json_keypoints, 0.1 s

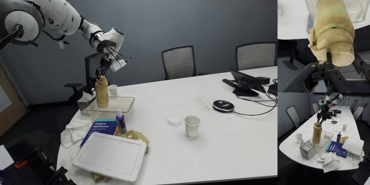R 702 179 326, -10 59 -80, -98 -18 -1, 42. Camera 141 -562 628, 71 54 -46, 56 -82 -11
{"arm": {"points": [714.0, 108.2, 422.1, 732.3, 185.1, 326.7, 671.4, 173.7, 325.8]}}

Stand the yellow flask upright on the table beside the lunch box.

{"arm": {"points": [699.8, 86.8, 470.5, 700.7, 168.3, 381.7, 677.9, 165.4, 381.8]}}
